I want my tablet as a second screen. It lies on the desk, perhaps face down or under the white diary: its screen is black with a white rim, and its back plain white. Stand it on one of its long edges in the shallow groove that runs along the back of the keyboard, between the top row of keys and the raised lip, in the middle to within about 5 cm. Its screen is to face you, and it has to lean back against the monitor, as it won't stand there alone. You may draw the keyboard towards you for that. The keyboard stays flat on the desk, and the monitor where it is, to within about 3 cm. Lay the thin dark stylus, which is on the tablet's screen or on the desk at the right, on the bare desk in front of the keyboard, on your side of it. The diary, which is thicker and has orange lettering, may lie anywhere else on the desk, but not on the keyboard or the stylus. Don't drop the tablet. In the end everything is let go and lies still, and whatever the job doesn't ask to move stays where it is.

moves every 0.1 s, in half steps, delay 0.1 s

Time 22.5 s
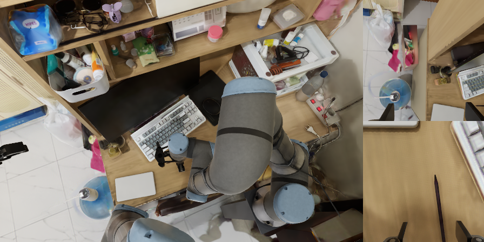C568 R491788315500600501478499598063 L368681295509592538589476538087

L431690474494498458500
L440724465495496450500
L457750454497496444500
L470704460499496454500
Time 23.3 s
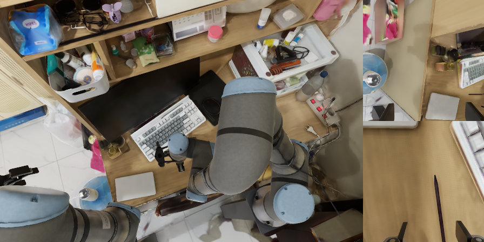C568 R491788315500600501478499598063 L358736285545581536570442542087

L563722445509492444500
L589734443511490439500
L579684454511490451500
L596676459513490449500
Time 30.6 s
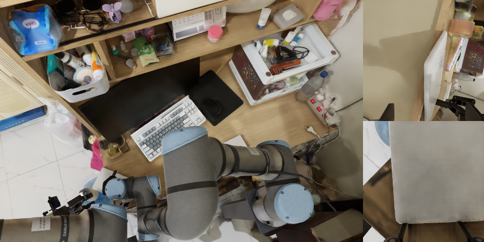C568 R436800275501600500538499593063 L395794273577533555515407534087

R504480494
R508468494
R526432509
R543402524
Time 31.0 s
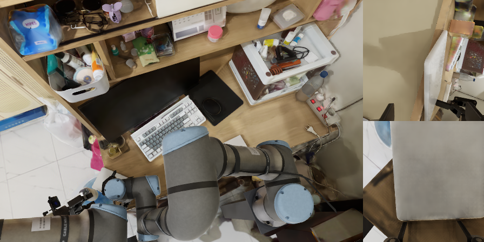C568 R437798275501600500538499592063 L395794273577533555515407534087

R539414524
R531434522
R519460513
R510478507
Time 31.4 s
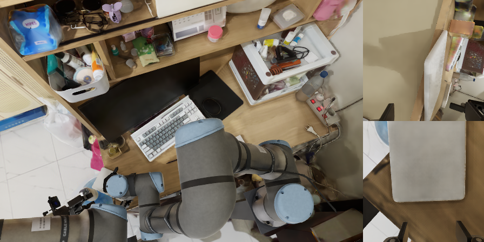C568 R441788277501600500538499592063 L395794273577533555515407534087

R504488504
R502494502
hold
hold
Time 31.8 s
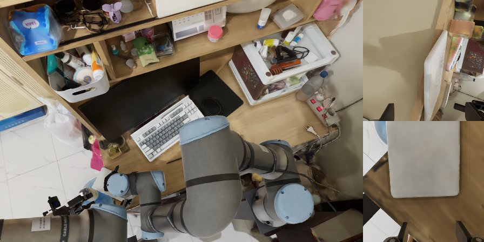C568 R442786278501600500538499592063 L395794273577533555515407534087

hold
R498504498
R498504498
R498504498
R498504498
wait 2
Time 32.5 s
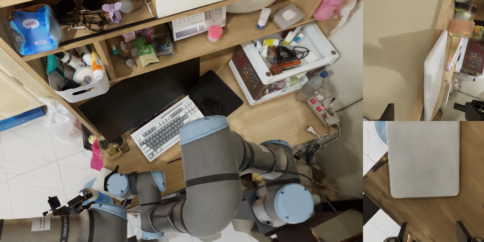C568 R442787277501600500538499592063 L395794273577533555515407534087

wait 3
R505492514
R515470547
R537438598
R569398660
R610362716500502500500
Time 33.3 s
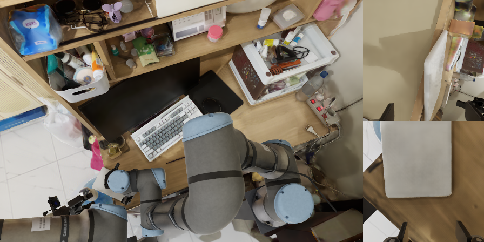C568 R444783284501600500538499592063 L395794273577533555515407534087

R598384684
R640364712
R612400654
R664376685
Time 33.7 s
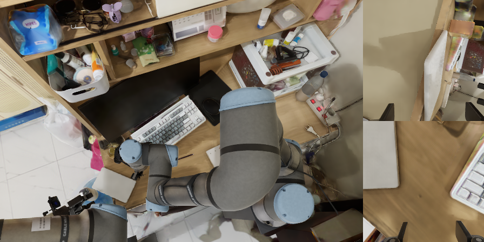C568 R457767309501600500539500592063 L395794273577533555515407534087

R632406640
R693382667
R655410625
R720390642500502500500
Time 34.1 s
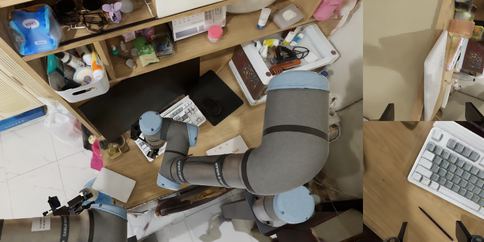C568 R478753329501600500539500592063 L395794273577533555515407534087

R676418606
R740402611
R690426581
R748416576
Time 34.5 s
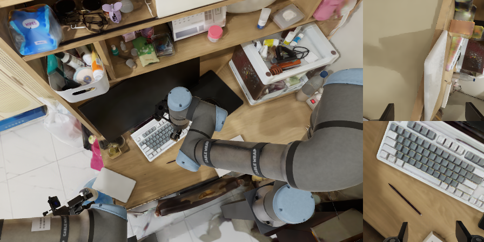C568 R499743342501600500540500592063 L395794273577533555515407534087

R693438551
R744432542
R777432519500502500500
R728446509
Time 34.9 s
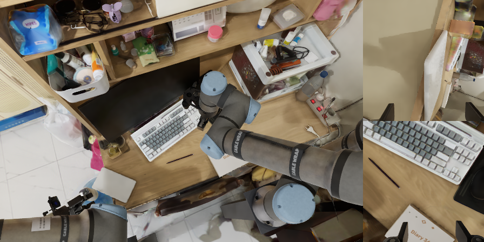C568 R526735349501600500540500592063 L395794273577533555515407534087

R743452487
R734460467
R727468452
R701476447
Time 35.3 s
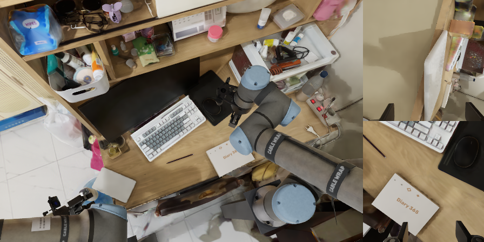C568 R555728347501600500540500591063 L395794273577533555515407534087

R653486450
R600492463
R557498475
R531500486
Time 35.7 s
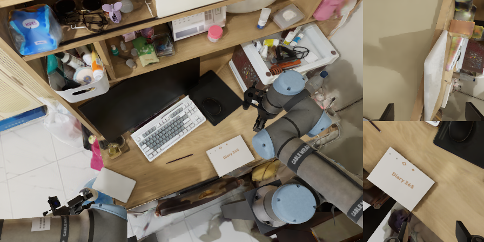C568 R572727342501600500541500591063 L395794273577533555515407534087

R516500493
R508500496
R506502496
R504502498
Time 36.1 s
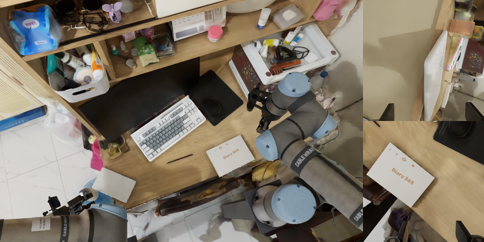C568 R574726341501600500541500591063 L395794273577533555515407534087

hold
hold
hold
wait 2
L507500510500498500460
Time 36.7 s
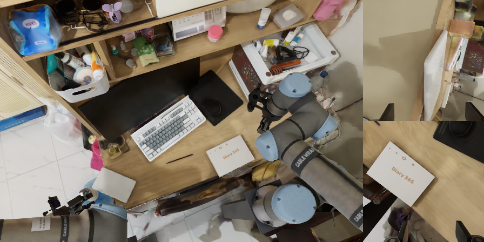C568 R575727341501600500541500591063 L395794273577533555515407534087

L517500519500496500460
L525500527500494500460
L528500530
L530504532500496498467
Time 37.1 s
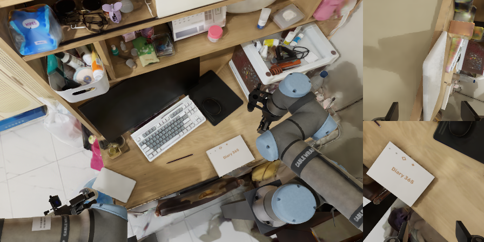C568 R574727341501600500541500591063 L397794275576533557514407535064

L532508532500498498482
L532512532
L534514532
L534516532
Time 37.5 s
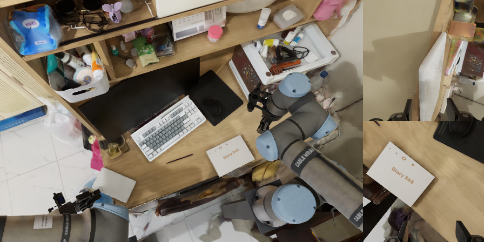C568 R574727341501600500541500591063 L401795279575533557514407535046

L534516530
L527512524
L523510519
L517506515
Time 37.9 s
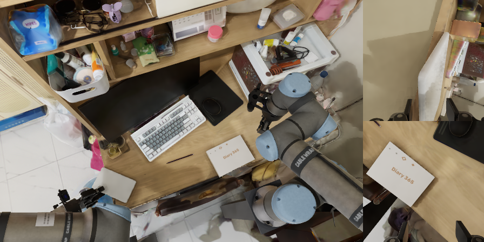C568 R574727341501600500541500591063 L404797282575532557514407535046

L513496513
L511486513
L509468513
L505454510
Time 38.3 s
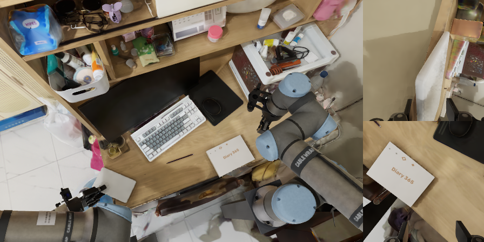C568 R574727341501600500541500591063 L406797284575532557513407535046

L505442512
L505436514
L505450512
L504464508
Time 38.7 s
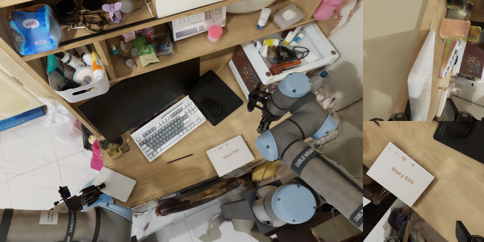C568 R574727341501600500541500591063 L406790285575532557513407535046

L504480506
L502490502
L502494502
L502496502
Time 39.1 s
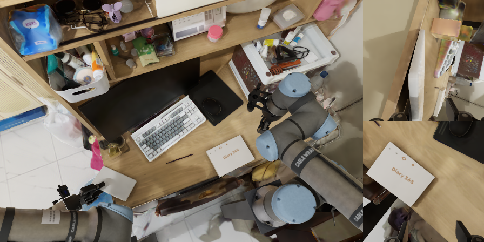C568 R574727341501600500541500591063 L406788286575532557513407535046

hold
hold
hold
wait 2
L500502498500500500460
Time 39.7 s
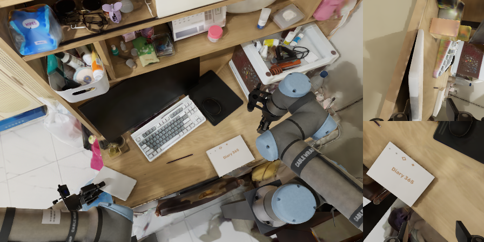C568 R574727341501600500541500591063 L407787286575532557513407535046

L500502498500500500460
L500502498500500500460
L500502498
L500500500500500500463
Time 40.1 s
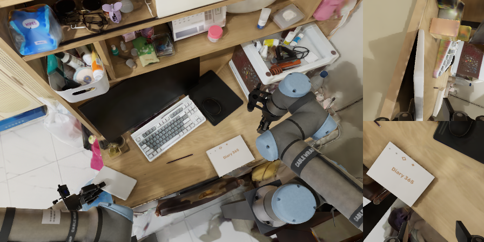C568 R574727341501600500541500591063 L407787286575532557513407535022

L500500500500500500478
L500500500500500500490
L500500500500500500490
L500500500500500500490
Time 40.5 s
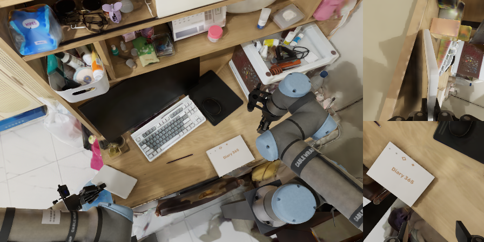C568 R574727341501600500541500591063 L407787286575532557513407535010

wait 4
L500478504
L502456506
L530428500489500513490
L558406493480500527490
L585394491472500538490
L599388489465500546490
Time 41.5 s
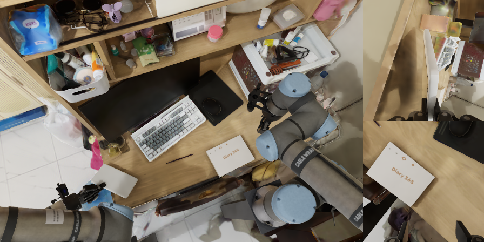C568 R574727341501600500541500591063 L411778286573540555519410539010

L606384496461500550490
L608384502461498552490
L606384510461498554490
L603384516461498554490
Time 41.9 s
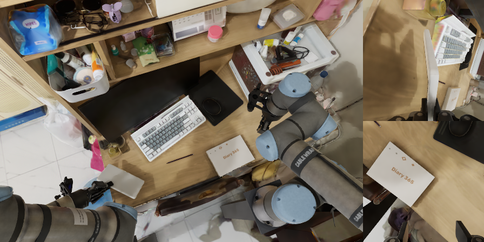C568 R574727341501600500541500591063 L423764285563562547537423553010

L601384522461500554490
L601384528461500554490
L598382533461500554490
L598378537461498554490
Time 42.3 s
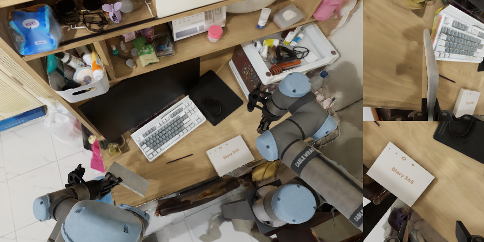C568 R574727341501600500541500591063 L435751288547582533552444564010

L594374543463498556490
L591370549463498556490
L591370553465498556490
L589368555465500556490
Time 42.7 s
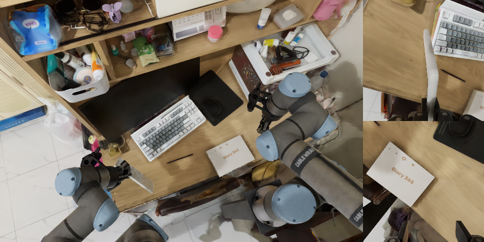C568 R574727341501600500541500591063 L446737293527595518562469572010

L570398544474500543490
L548430531482500529490
L529458520491500518490
L515478511498500508490
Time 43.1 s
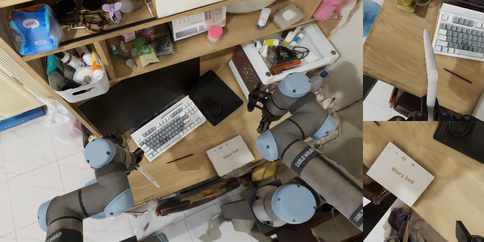C568 R574727341501600500541500591063 L454725297510599507566488574010

L508488506
L504494504
L502496502
hold
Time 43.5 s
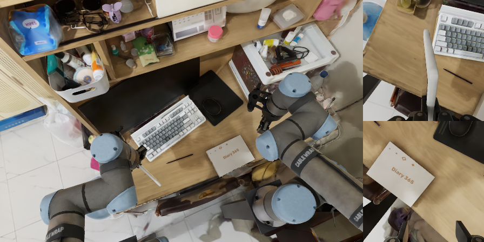C568 R574727341501600500541500591063 L455724298509599507566489574010

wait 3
L498502502500498500490
L497504512502494500490
L498508528504486498490
L497514548506476498490
L500520570508468496490
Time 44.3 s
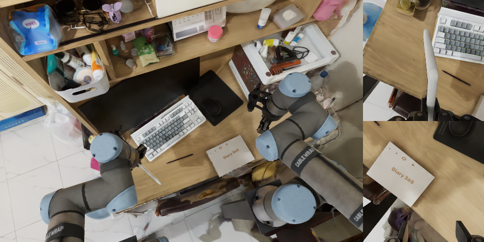C568 R574727341501600500541500591063 L454724300509599508563488577010

L501524590512460495490
L502530608514452493490
L505536622517444489490
L507542633519438487490
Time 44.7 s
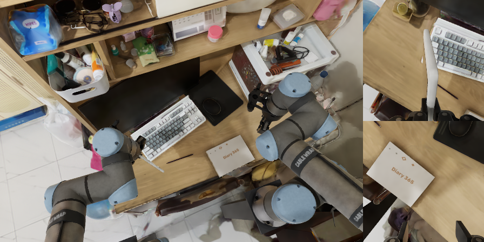C568 R574727341501600500541500591063 L454727311509598515548483586010

L512548639521434483490
L516554643521430481490
L522560643521428477490
L526566642522428473490
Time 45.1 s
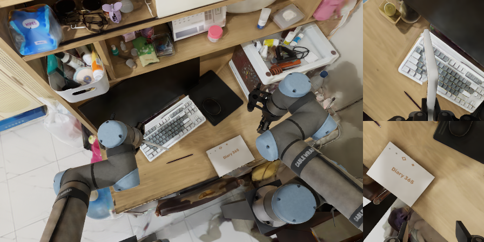C568 R574727341501600500541500591063 L455733328510596526521472594010

L533570636522428469490
L537572628522430467490
L540574616520432465490
L542574605518436463490
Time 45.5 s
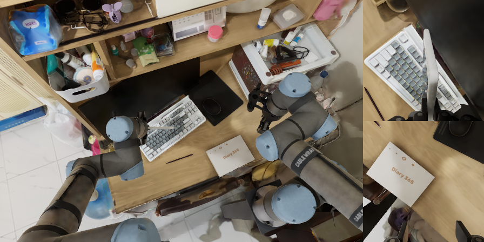C568 R574727341501600500541500591063 L459741344512592538489463592010

L543572593518440463490
L544570581516444463490
L542566568514450465490
L541558556512456467490
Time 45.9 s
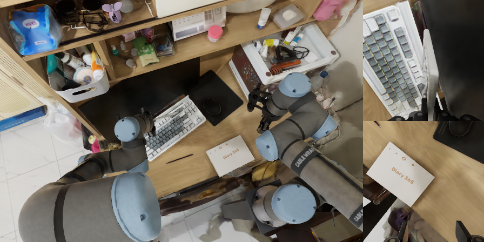C568 R574727341501600500541500591063 L464750355515587548461461583010

L536550544510464470490
L530542532507472476490
L523530521505480482490
L515520513503488488490
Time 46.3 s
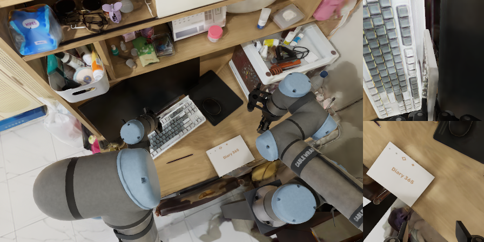C568 R574727341501600500541500591063 L467755360517583554445463575010

L510512509502492494490
L508506504
L506504502
L504502502
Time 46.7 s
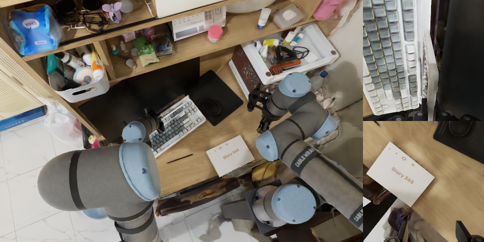C568 R574727341501600500541500591063 L468757361518582555441464573010

hold
hold
hold
hold
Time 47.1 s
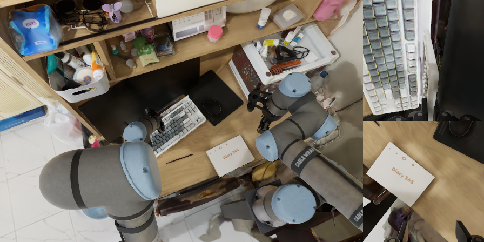C568 R574727341501600500541500591063 L469757361517582555441464572010

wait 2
L498508500
L498516500
L498522502502502500490
L498524504
L498524504
L498524504
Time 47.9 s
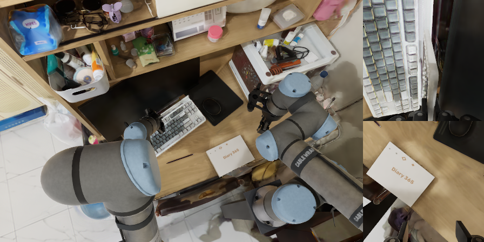C568 R574727341501600500541500591063 L469759362518581555442463572010

L498522502502502502490
L498520502
L498518502
L498516502
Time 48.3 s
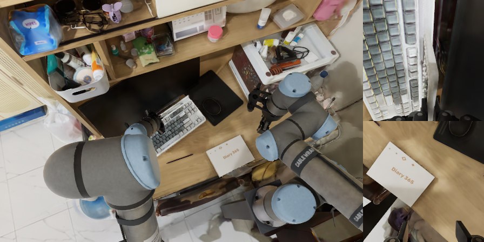C568 R574727341501600500541500591063 L469762362518581556442463573010

L498512502
L498510502
L498510502
L498510500
